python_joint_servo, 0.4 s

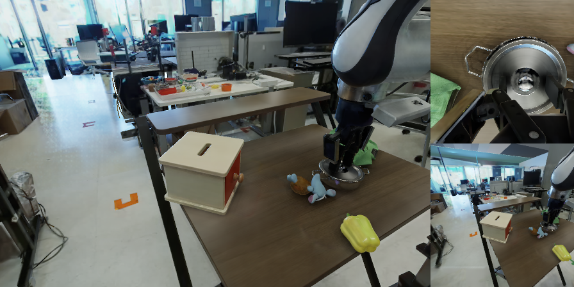R joints 12 45 -10 -111 18 155 -20, 602 9 45, 0 0 -100, -15 99 0, 50. Camera 264 457 356, 84 -30 -46, -35 -94 -2
arm.servo_j([0.211, 0.790, -0.183, -1.933, 0.306, 2.707, -0.343])
arm.gripper.move(0.050)

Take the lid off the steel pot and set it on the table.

arm.servo_j([0.211, 0.787, -0.182, -1.937, 0.306, 2.709, -0.343])
arm.gripper.move(0.000)
